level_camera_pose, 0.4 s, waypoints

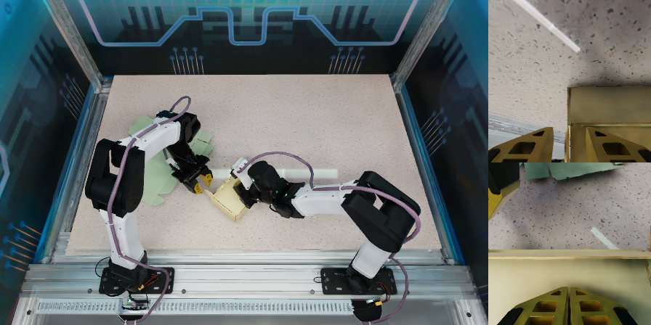R -19 893 438, -59 64 49, 64 0 76, 0. L -125 882 426, 36 87 -35, 68 1 73, 23. Camera 946, 0 86 50, 100 0 0
R495723360441564549564500576000 L469721356536587465568501573023

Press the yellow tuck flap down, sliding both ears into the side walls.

R496724359442566548564500577000 L468717357537586466566501575024
